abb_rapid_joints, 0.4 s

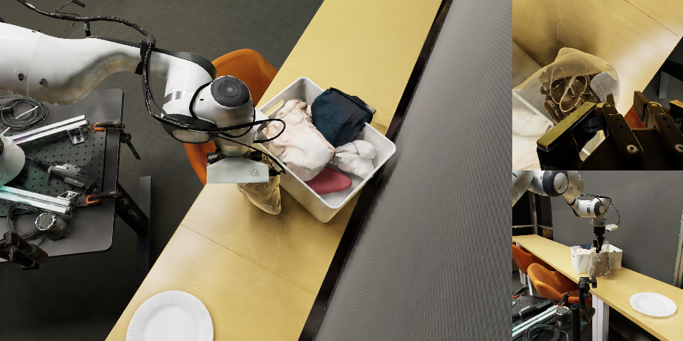R joints -22 43 15 -75 -10 117 -95, 721 -138 210, -2 2 -100, -100 2 2, 31. Camera 743 -562 1059, 3 45 -89, 100 -7 0
MoveAbsJ [-21.7,43.5,14.8,-75.3,-10.3,116.6,-94.8], vmax, fine, tool0;
g_MoveTo 30.6;

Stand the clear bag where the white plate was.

MoveAbsJ [-21.4,44.0,14.3,-77.4,-11.4,120.4,-94.1], vmax, fine, tool0;
